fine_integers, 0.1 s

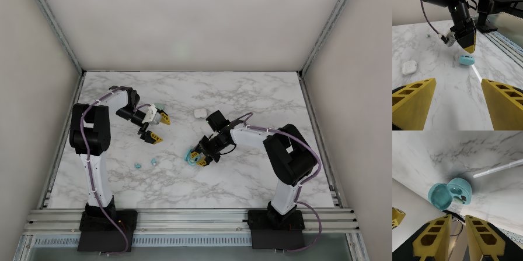R 226 -11 53, -20 66 -72, -58 -68 -46, 26. L 322 113 109, -28 -85 -44, -95 31 0, 76. Camera -164 1 956, 50 -1 -86, -1 -100 1
22637,-1080,5320,-23544,6680,5317,2557,32242,11334,10934,12417,-17157,7719,7638

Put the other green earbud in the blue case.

22925,-1307,6982,-23464,6579,5161,2446,32242,11334,10933,12430,-17136,7699,7678
